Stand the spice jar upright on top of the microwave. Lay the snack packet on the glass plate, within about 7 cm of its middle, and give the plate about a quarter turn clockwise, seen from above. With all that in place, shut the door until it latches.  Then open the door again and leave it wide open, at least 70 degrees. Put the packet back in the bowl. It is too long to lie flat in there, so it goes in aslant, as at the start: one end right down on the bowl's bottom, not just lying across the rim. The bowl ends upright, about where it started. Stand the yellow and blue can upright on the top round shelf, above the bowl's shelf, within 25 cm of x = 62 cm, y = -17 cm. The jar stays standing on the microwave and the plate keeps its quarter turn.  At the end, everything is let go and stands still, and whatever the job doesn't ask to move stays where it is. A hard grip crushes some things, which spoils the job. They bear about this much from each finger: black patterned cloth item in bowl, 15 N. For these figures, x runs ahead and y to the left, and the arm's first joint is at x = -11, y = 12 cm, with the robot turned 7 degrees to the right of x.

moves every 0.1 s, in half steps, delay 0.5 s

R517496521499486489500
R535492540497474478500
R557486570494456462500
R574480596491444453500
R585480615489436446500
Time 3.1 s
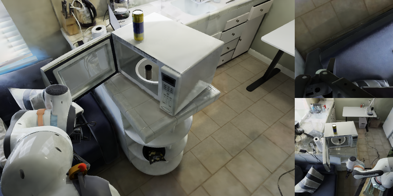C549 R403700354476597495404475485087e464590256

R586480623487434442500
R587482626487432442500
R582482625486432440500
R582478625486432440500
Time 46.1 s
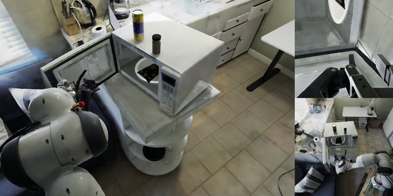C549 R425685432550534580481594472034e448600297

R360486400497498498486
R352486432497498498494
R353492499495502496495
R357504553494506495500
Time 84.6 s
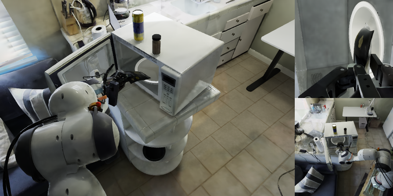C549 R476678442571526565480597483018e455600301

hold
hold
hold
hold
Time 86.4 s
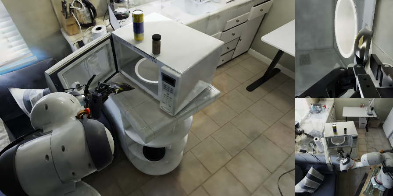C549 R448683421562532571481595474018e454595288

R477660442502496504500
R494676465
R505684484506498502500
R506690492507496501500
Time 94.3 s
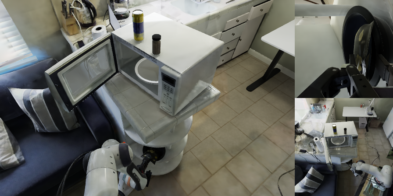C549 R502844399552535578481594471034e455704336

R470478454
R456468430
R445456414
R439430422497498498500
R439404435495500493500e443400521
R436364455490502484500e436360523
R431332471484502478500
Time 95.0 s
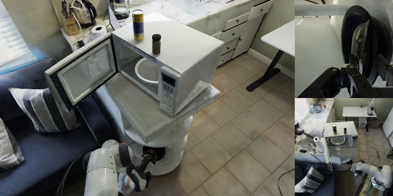C549 R501844397552534579482594471034e454704336

R430308483479500471500
R429294487478500470500
R437286489476500469507
R446288488475500467507
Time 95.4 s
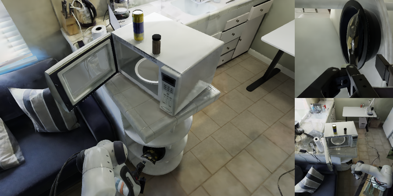C549 R491840387549534580485594469034e448697337

R457290494473500466512
R466294498473500466507
R470298502475498467513
R472300503475498467508
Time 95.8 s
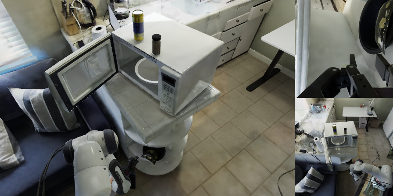C549 R479818389552533579498593463036e440677339

R472302503476500469513
R472304503475500470507
R469306504475500470513
R468308505475498470508e519350382
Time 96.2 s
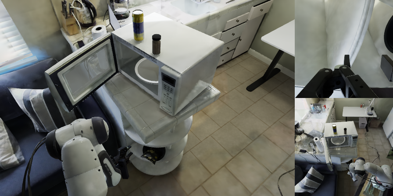C549 R470791394555530578516587454050e436652335

R471310505477498471513
R471314505475498473507
R475318509475498473510
R479322514476498476505
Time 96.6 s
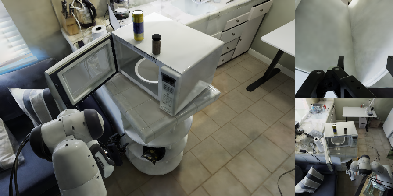C549 R464761401559527576535577446067e437628324

R488326521474500477506
R493332528476500479500
R500336536475500480500
R501342547475498483500
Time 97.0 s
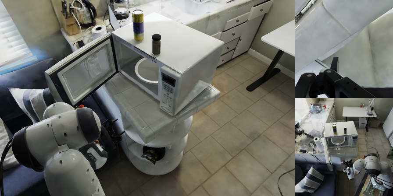C549 R459737407561523576549565442081e441613313

R505346555477498484500
R507350559475498486500
R509354563475498486500
R508356567475498486500
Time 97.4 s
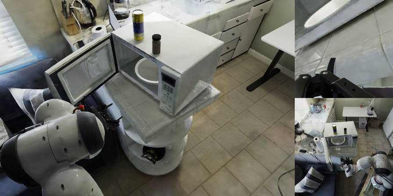C549 R458709414563519575560550437087e447601300

R506356571477498487500
R503358574477496487500
R500358574477496487500
R500360578477494487500
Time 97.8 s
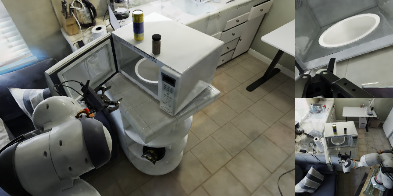C549 R459684425565517574567534434087e453596292

R500360581477494487500
R500360584477494487500
R512366591482494491500
R525374598485494496500
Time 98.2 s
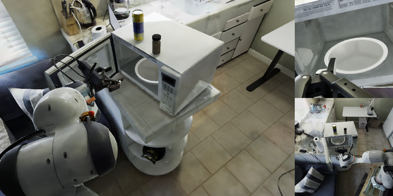C549 R463659436567515573571519432087e456595289

R533400594490494503500
R535420591495496506500
R515456568498496509500
R493486548500494510500
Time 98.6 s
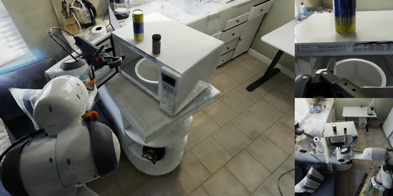C549 R467632447568514572573501431087e458595290

R475506531500494510500
R470514522499494512500
R470512515499494512500
R472510513499494512500
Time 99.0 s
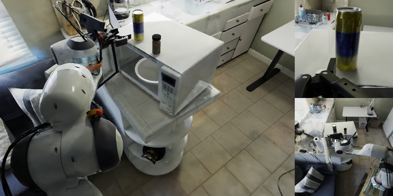C549 R475617456569514571572496431087e458597295

R477506510500496510500
R483504505501498506500
R490504503
R497504500
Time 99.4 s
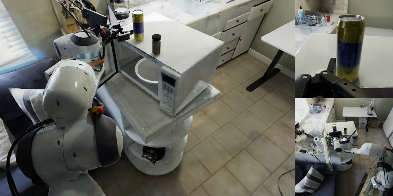C549 R476615460568514571573496431087e458598298

hold
hold
hold
hold
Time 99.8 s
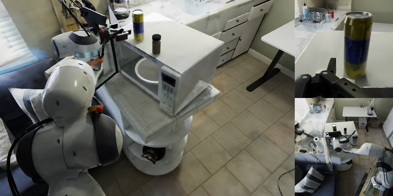C549 R473616462566517573574499433087e457599299

hold
hold
R518508519
R538518542
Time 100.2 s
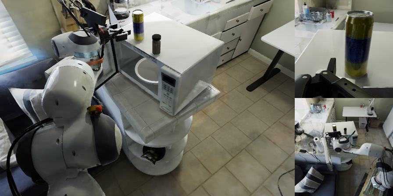C549 R473616462566517573574499433087e457599299

R557528567
R570534586
R575532592
R571526594
R565518589
R560512585
R542504563
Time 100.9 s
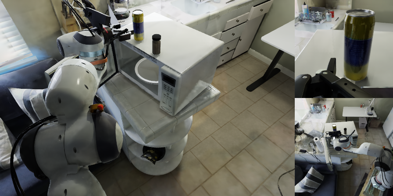C549 R479619467566518573574499433087e457602304

R525500543
R511498524500498497460
R505496514498498499460
R505496509498498499460
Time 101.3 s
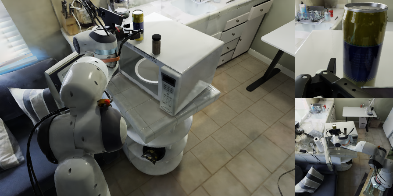C549 R489623478566518573574500432087e459608314

R508498506498500499460
R509500505497500500460
R505504504497500500460
R503504502497500500460
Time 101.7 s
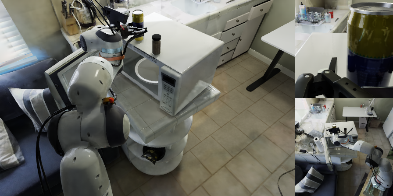C549 R491624483566517573574500433074e460613319

R502504501500500500460
hold
hold
hold
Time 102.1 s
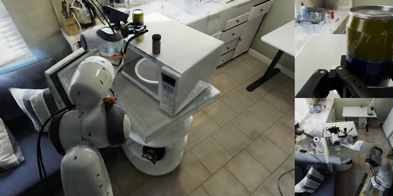C549 R492623483566517573574499433058e460613319

hold
hold
hold
hold
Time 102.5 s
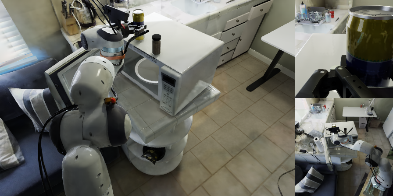C549 R492623484566518573574499433058e460613320

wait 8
R490478490
R480454480
R448450444
R414446405
R391446364
R379448334
R387478317
R403510309
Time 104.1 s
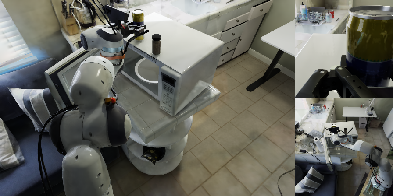C549 R491623484566518573574500433058e460613319

R434558319
R460590331
R480612344
R490618355
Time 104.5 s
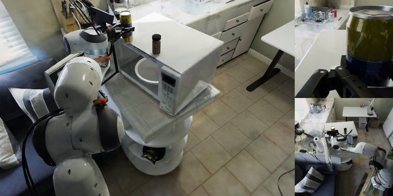C549 R472621470565518574575499434058e456604307

R491616363
R488610366
R486606372505502497490
R485604376505502497490
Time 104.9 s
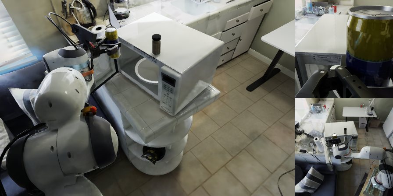C549 R461633452565519573575499434058e456597294

R486606388508502496490
R491608399508502496490
R494614417508500496490
R496622431508500496490
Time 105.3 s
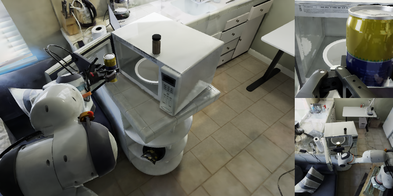C549 R457659435565521573575498433058e456594288

R500630452509502495490
R501634463509502495490
R503638480511502493490
R503642492511500493490
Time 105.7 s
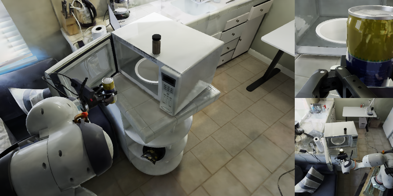C549 R454685417565522573575498433058e453595289

R506644502511500493490
R504644511511500493490
R502646517511502493490
R501646521511500493490
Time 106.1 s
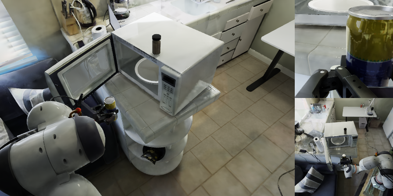C549 R454708409565522572574499433058e447600296

R503648525511500493490
R508648529512500491490
R534624547512500491490
R558600566512498491490
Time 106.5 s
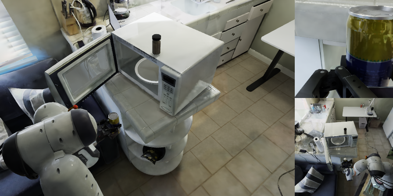C549 R456738404565523572574498433058e437614312

R589554590511500493490
R614516607511500493490
R625490616509502495490
R627476617507502498490
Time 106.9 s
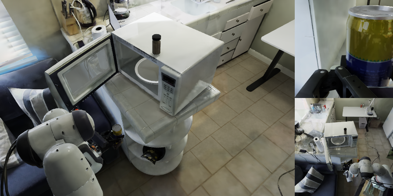C549 R458765403566523572574498433058e431633325

R624472615505500497490
R619472611505500497490
R602480597505498497490
R585488587505498497490
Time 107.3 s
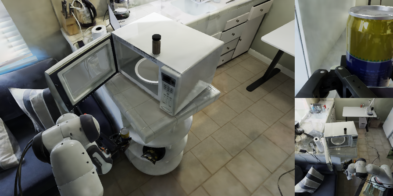C549 R471777412566520573574498433058e432647333

R551498565505498497490
R523504549507498495490
R503502538507496495490
R495502532505496497490
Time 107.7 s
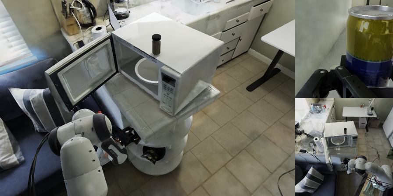C549 R488777423566520572574499432058e440651337

R496502525
R496502522
R497502520
R497502520
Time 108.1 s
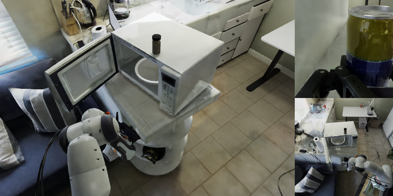C549 R497780429567520572573499432058e445655340

R497502520501498498530
R497502520501498498530
R497502520501498498530
R497496520502498497522
